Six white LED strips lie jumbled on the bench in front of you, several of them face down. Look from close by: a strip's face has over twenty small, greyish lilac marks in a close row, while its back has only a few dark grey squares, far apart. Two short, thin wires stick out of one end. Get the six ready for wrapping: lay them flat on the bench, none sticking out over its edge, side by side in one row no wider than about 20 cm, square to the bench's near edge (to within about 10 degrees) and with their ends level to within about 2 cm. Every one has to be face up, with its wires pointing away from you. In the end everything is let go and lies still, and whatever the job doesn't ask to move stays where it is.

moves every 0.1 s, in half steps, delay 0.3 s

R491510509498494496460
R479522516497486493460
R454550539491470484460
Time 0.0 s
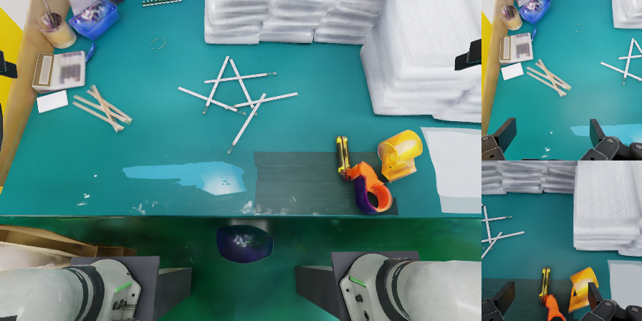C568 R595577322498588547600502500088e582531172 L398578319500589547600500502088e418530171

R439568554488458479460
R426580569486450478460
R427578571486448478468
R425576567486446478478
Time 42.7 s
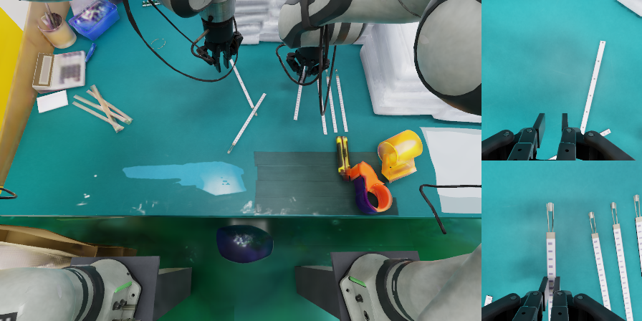C568 R553663386501600500599499483010e562529290 L488649386500600500588500548024e418537297

R502516499 L511532510
R507506501 L507532501
L504518505
L498502505
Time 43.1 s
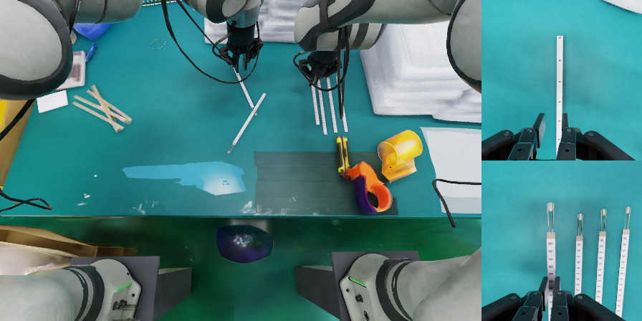C568 R558664384500600500600500498010e566527289 L498658393499600500594501535024e428552305

L502496504
L503496503
L503496501
L503496501
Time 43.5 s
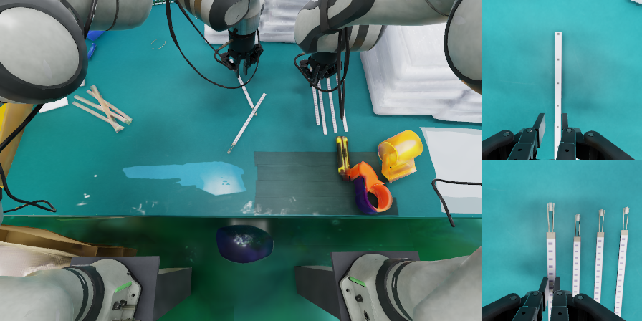C568 R559665384501600500600499498010e566528290 L499662393499600499594501535024e430554306

L501496502
hold
hold
hold
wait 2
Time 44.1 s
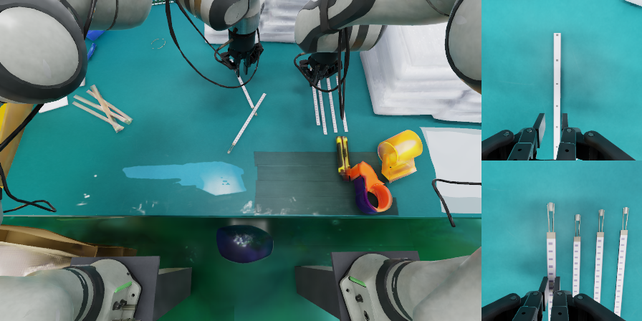C568 R559665384501600500600499498010e566528290 L499662393499600500594501535024e430554306

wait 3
R499514498 L502520499
R498530496 L500540500500502500500
R499542498498500501491 L501554502
R498544501 L500552504
R498528505 L501532506
R497518503 L501520506
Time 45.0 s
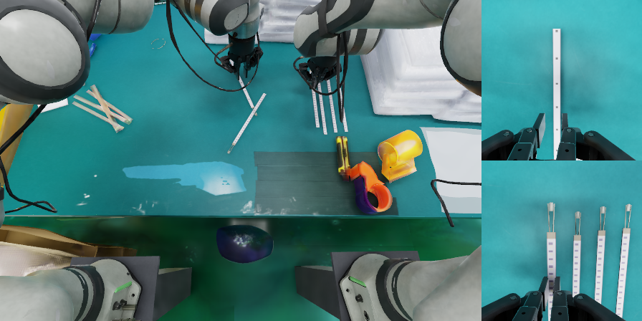C568 R559667383501600500600499498010e566528290 L499665393500600499594501535024e430556306

R496510502 L502512504
R499508503 L502510504
R499508503 L502508504
R499506503 L500508504
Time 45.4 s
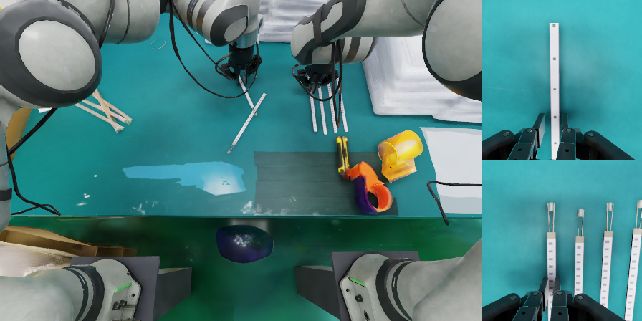C568 R559673383501600499600499498010e565532293 L499673393500600499594500534024e430560308

R497504503 L500506504
R497504503 L500504504
R497504503 L500502504
hold
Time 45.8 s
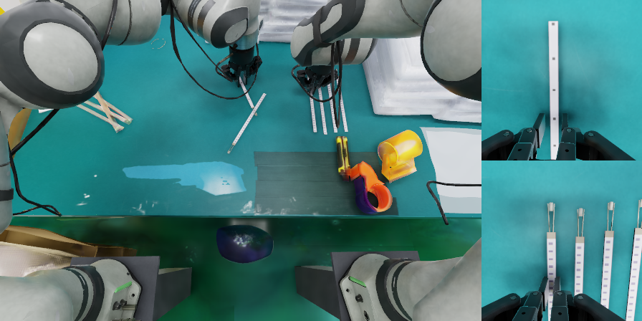C568 R559674383501600499600499498010e565532294 L499674393500600499594500534024e431561308

hold
hold
hold
hold
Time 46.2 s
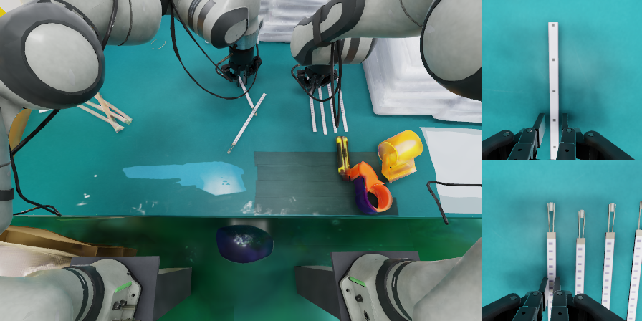C568 R559674383501600499600499498010e565532294 L499675393500600500594500534024e431561308

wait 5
R500504500500500500523 L500500500500500500476
R500504500500500500523 L500500500500500500476
R500504500500500500522 L499500498500500500479
R497502499498500501513 L498500496500500500489
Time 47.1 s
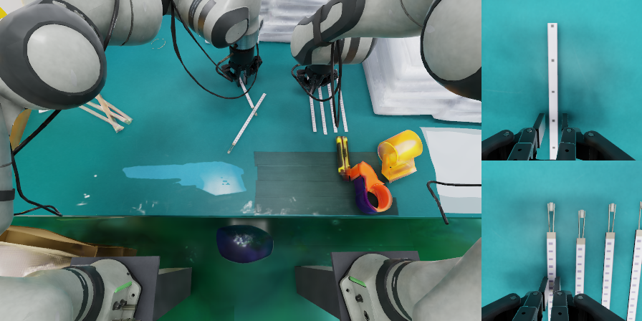C568 R559674383501600499600499498010e566532294 L499674393499600500594501534022e431561308

L498488496500500500490
R500500500 L500500500500500500490
L500500500500500500490
hold
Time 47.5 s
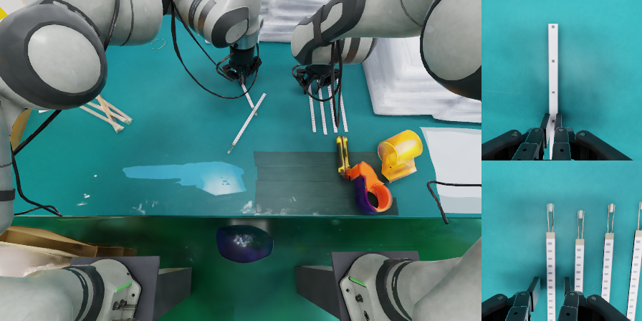C568 R559674383501600499600499498033e566533294 L499674393499600500594501534010e431561308

hold
hold
hold
hold
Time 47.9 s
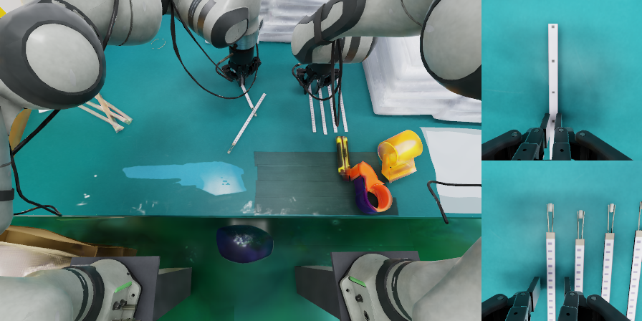C568 R559674384500600498600500498033e566533294 L499674393499600500594501534010e431560308

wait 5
L500486500
L500472500
R500486500 L499440492500492496490
R500472500 L496416482499482492490
R492438493502502505500 L490408458496460482490
R484414485501504513500 L491414441494442472490
R461402467500512533500 L488416424489432466490
R443408458495516548500 L487408418485428463490
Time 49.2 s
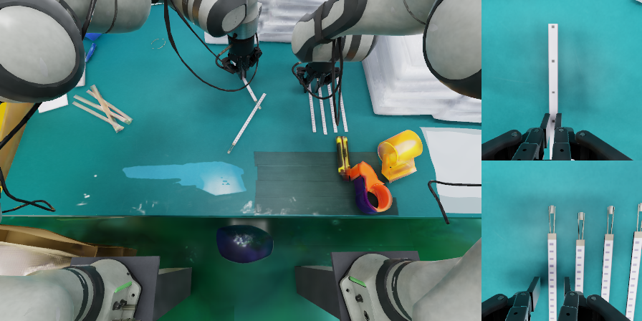C568 R559672384499600499600501498033e567531293 L499662392504600500589496545010e427552305

R434408451496516559500 L490404419478426462490e445396417
R426402448495518562500 L491406416475428463490e458404407
R421396446492518565500 L491406418468432464490
R424398444492516565500 L491404418464432464490
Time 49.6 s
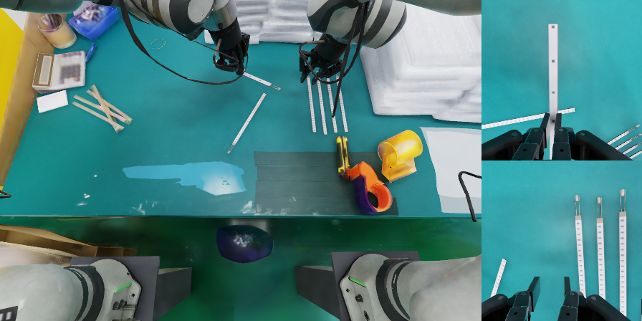C568 R551655379479598500597521490033e573521284 L498647381526597500558485580010e414534296

R426398448490514564500 L488406420457436463490
R424398449490514564500 L490408419455438463490
R422394450487512563500 L493410422452446467490e561438369
R457436469492506536500 L494446448469470481490e573458403
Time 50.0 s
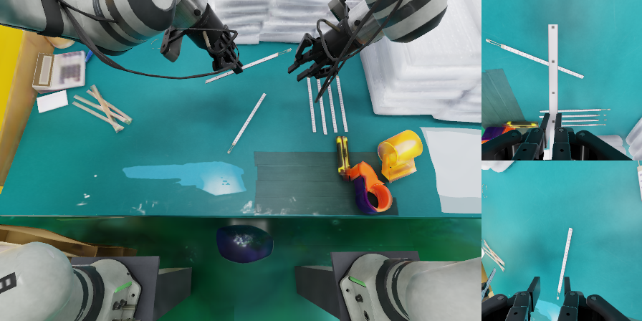C568 R534633367434575500572564473033e580512272 L497625364555584499499502600010e407516275

R459438468492504536500 L493462455476480487490
R468454482495504527500 L500462467475474483490
R457436469492504541500 L491444447460464474490
R450422463486504550500 L502422436446456468490
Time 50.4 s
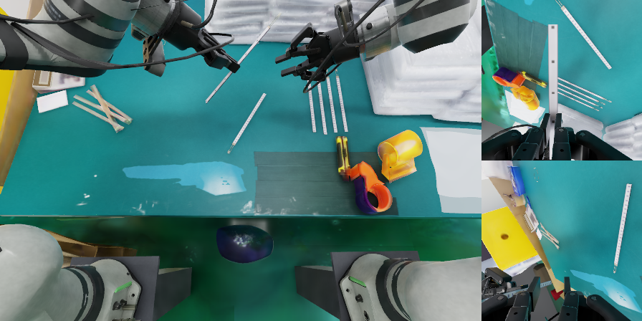C568 R521617358411546501542582462033e582509266 L496610352570571498470532590010e416506253

R451424465485504555500 L492436444437458463490
R473458479490504540500 L490462463433462463490
R475476494496500524500 L499484483430466462490
R471486498500498511500 L501490493429470464490
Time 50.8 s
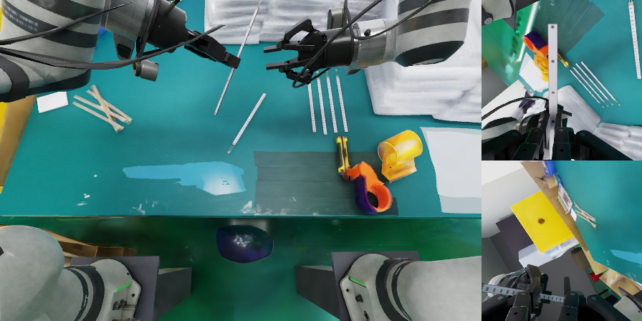C568 R511604352401516502514587453033e583509266 L495596342584555499458566563010e437507237

R472490502 L503500497427478465490
R478488501 L502498499424482464490
R492492501 L498498501427488465490
R498492501 L501498497433492469490
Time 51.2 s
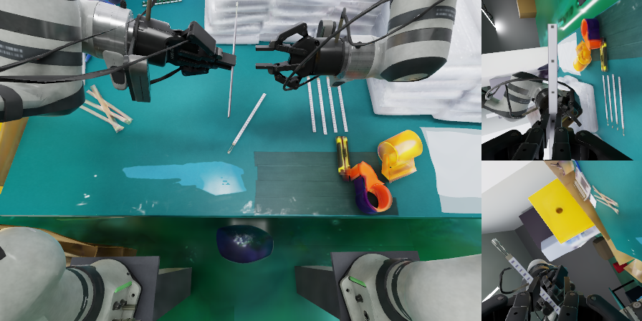C568 R506601350400502502501586449033e583511269 L495593339596529498471595508010e429505241

R498492501 L504498498453496479490
R498490501 L502498499472498486490
R498490501 L503498497487500495490
R499494498
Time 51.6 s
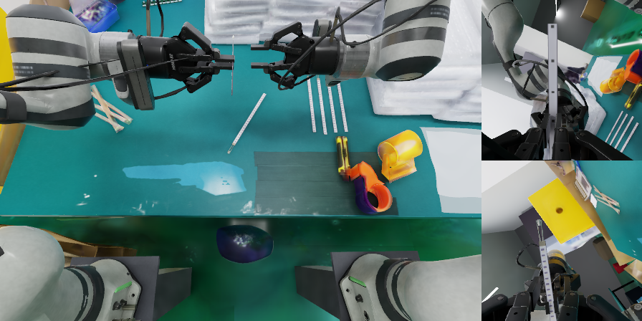C568 R504601350400502502501586449033e582511269 L494592339600504498495590458010e413506254

R499496498
hold
hold
hold
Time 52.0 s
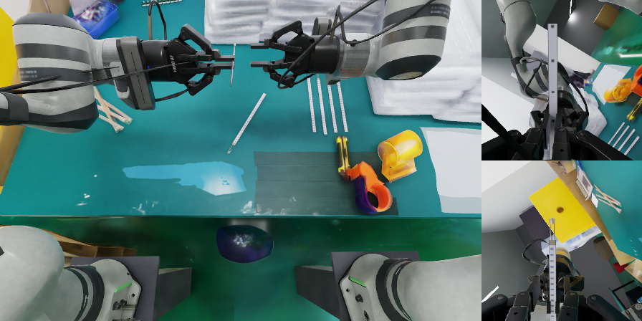C568 R504600351400501502500586450033e582511269 L495592339600500498499586450010e409507257

hold
hold
hold
hold
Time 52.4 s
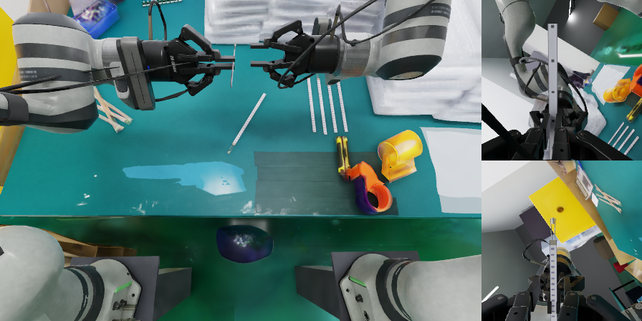C568 R504599350400501502500586450033e582511269 L495592339600500498499586450010e409507256

R486498502
R471498504501498502500
R458498504501496502500
R455502507
R468502506
R477500504
R490500502
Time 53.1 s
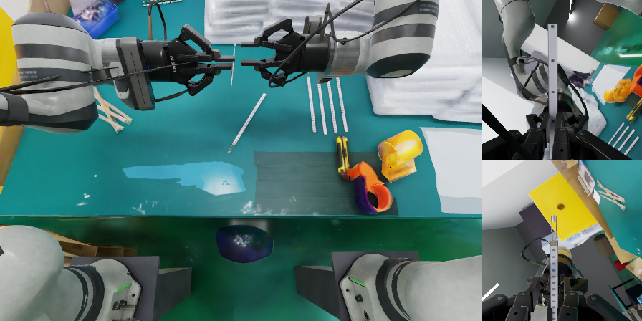C568 R498599351400500500500587450033e581511270 L495592339600500498499586450010e410507256

R495502502
R496502502
hold
hold
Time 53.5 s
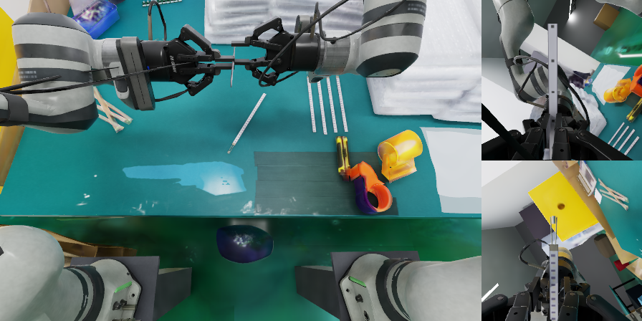C568 R494599351400500500500587450033e580512271 L495592339600500498499586450010e410507256

hold
R499502503499498503468
R499502503499498503468
R500502500500500500471
R501500497502500499481
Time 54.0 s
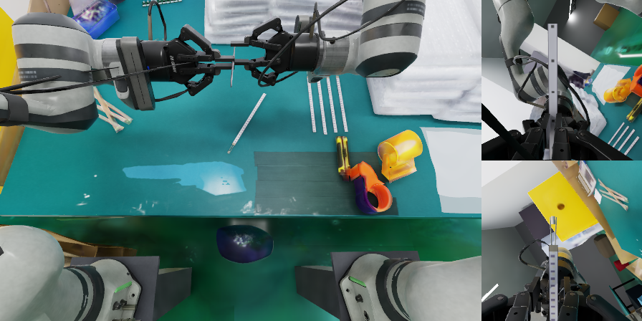C568 R493599351400500500500587450033e580512271 L495592339600500498499586450010e410507256

R501496497500500500490
R500498500501500502490 L498504501
R500498500499500503490 L498504501
L499504503
